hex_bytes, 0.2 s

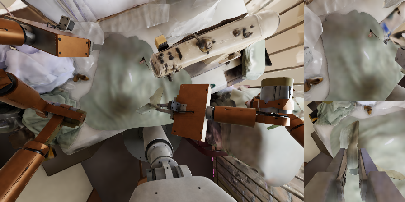R 61 421 -38, -77 64 4, 25 24 94, 8. L -179 413 172, 38 88 29, 89 -27 -37, 84. Camera 680, 8 100 -4, 100 -8 0

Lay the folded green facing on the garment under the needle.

800800800800800800FFF744AE98B662575CA77010
